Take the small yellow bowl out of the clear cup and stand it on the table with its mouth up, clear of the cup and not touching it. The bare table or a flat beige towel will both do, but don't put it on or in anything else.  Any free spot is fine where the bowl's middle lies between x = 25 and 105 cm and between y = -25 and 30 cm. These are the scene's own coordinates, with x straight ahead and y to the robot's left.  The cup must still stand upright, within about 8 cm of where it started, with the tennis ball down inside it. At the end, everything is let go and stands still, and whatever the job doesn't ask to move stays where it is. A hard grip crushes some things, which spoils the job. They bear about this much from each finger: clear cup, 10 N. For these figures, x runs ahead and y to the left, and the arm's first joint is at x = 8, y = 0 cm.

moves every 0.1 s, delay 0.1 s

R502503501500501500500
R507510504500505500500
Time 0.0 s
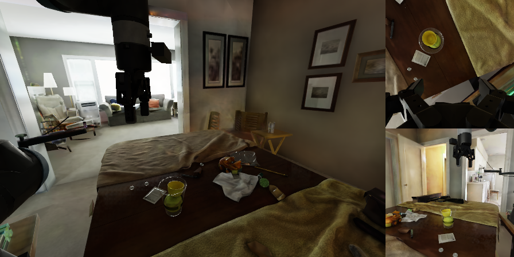C516 R466521340498600499499499400085

R513521508500510499500
R520536513501517499500
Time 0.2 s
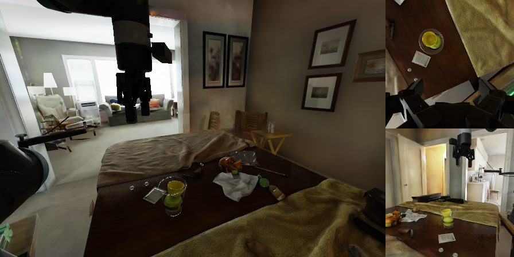C516 R467521340498600499497499400085

R525551518501523498500
R528564522502529498500
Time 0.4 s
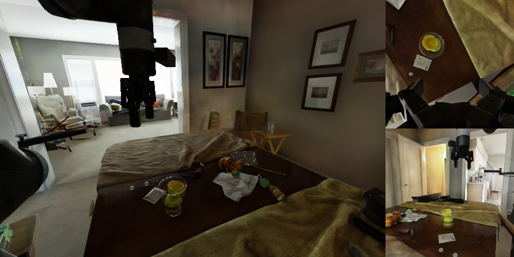C516 R469524341499600499491499400085

R528574525502533498500
R525582526502537498500
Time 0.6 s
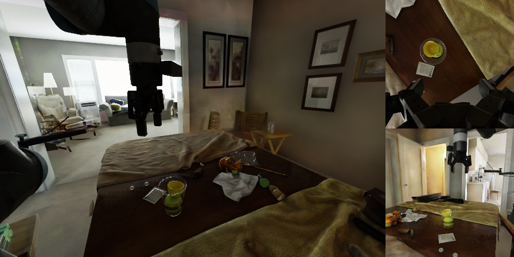C516 R473531344500600500480500402085

R520586526503539498500
R514587525503539498500
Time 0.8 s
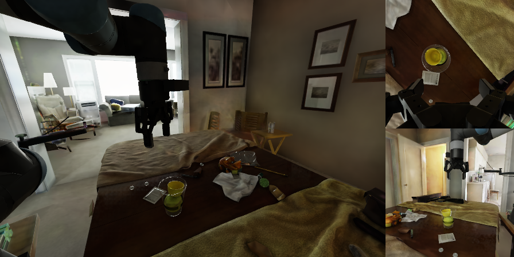C516 R477540347501600501465501406085

R508584522503538498500
R502578519504535499500
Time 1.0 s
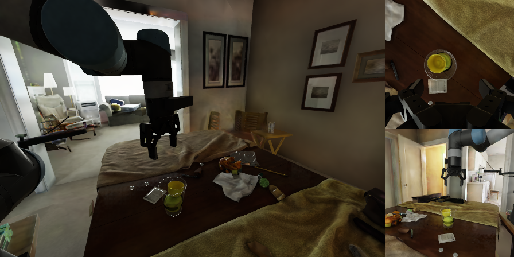C516 R479551350503600502450503413085

R497568516503531499500
R494556512503526500500
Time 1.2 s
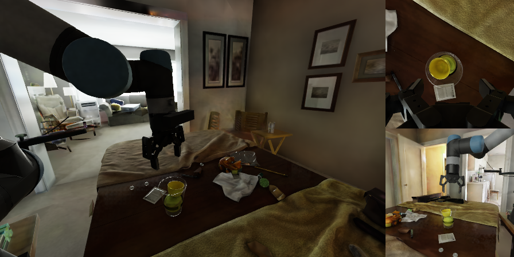C516 R480560353504600503438505422085

R493542509502519500500
R494528505501513500500
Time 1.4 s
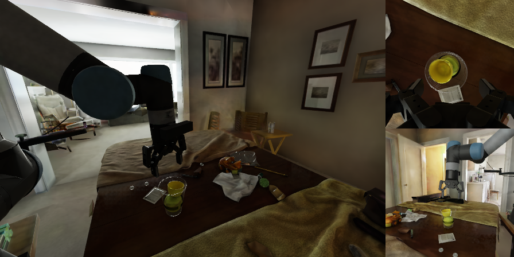C516 R480567354505600504429506430085

R495518503501507501500
R495511501500504501500
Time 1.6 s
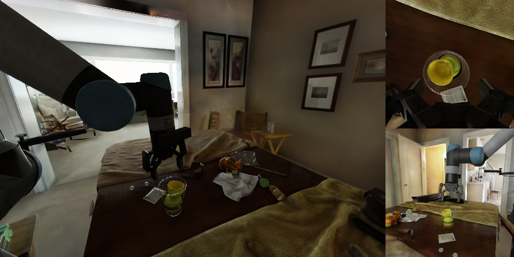C516 R480570355506600504425507435085

R496507500
R496505500
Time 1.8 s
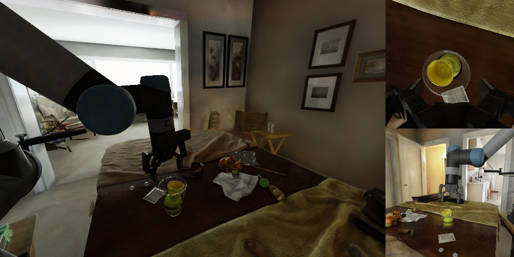C516 R480571355506600504423507436085

R496504500
R497503500
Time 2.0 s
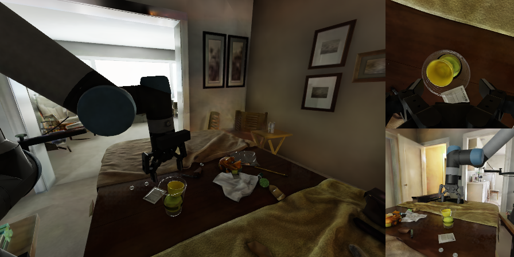C516 R480572355505600504423507437085

R497502500
hold
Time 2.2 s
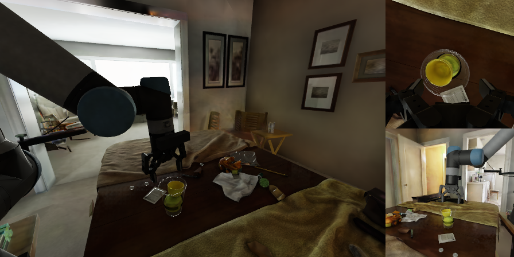C516 R479572355505600504423507437085

hold
hold
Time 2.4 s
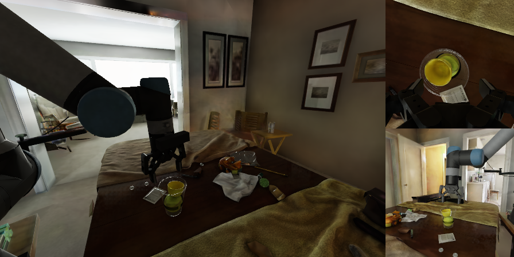C516 R479573355505600504423506437085

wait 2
R501502499500500500460
R502506500500500500460
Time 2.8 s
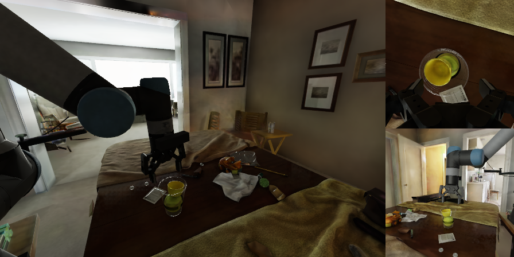C516 R479573355505600504423506437085

R502509500500500500460
R503512500
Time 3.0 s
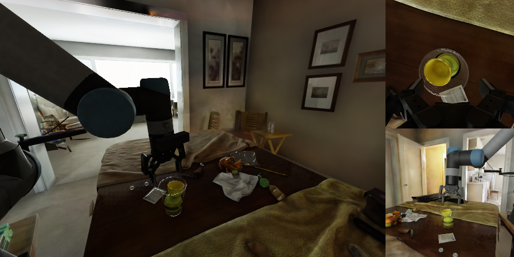C516 R479573355505600504423506436078

R503513500500500500460
R503514500500500500460
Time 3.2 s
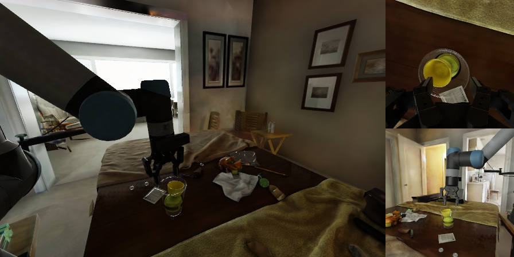C516 R479574356505600504423506436051

R503514500501500500471
R503514500501500499471
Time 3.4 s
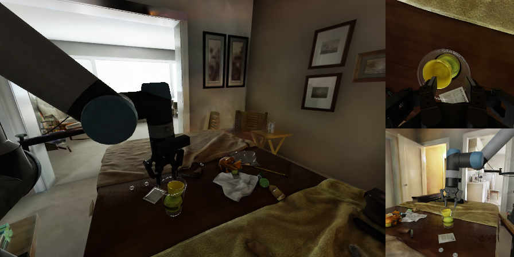C516 R479576356504600504423506436038

R503514500501500499484
R502514500
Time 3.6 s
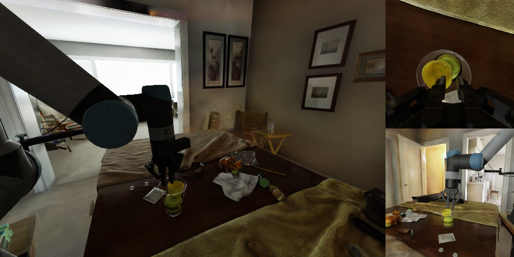C516 R479578356505600504423506436017

R502516500
R502518500
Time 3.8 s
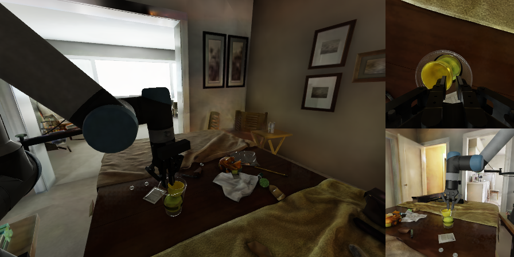C516 R479579356505600504423507436016

R502518500
R502518501
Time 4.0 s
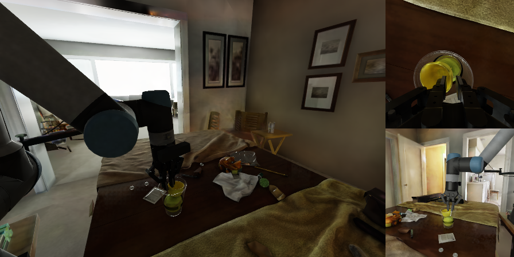C516 R479582356505600504423507436016

R502515501
R502512500
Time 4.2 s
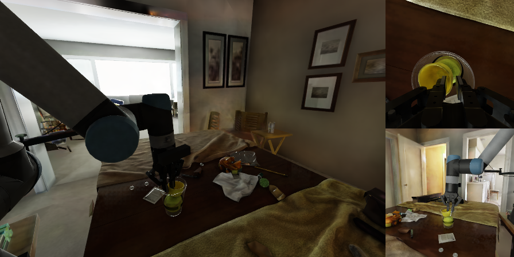C516 R480584356505600504423507436016

R502508500500500500484
R501505500500500500484
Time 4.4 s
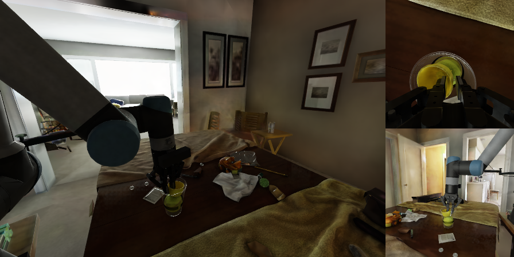C516 R480585356505600504423507436016

R501503500500500500484
R501502500
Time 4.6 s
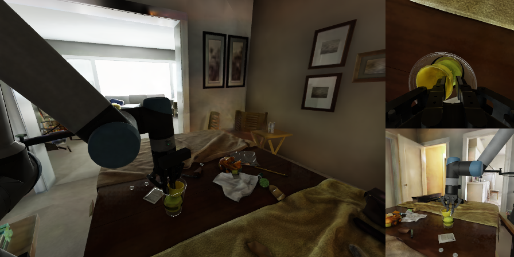C516 R480586356505600504423507436011

R501501500500500500495
R501501500500500500494
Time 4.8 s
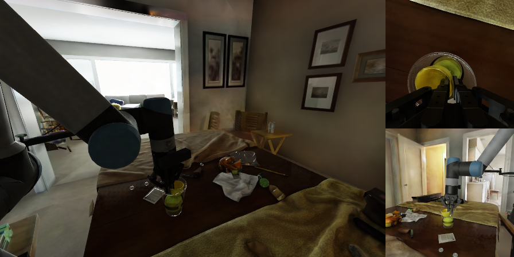C516 R480586356505600504423507436006

R501500500500500500494
hold
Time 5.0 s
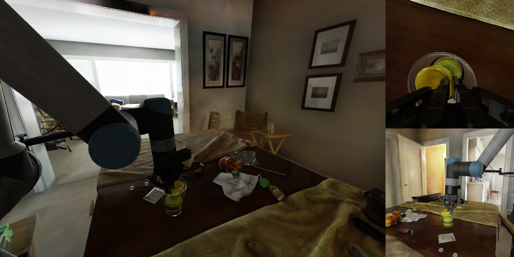C516 R480586356505600504423507436006

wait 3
R500492499
R499484499
R499466499
R499451499
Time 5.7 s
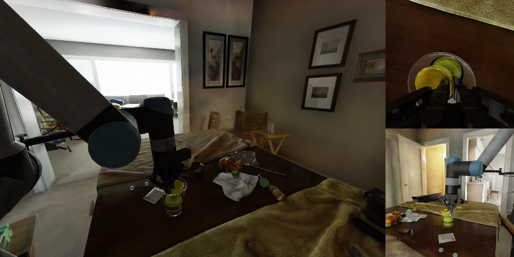C516 R480585356505600504423506436006

R512439500
R525433500
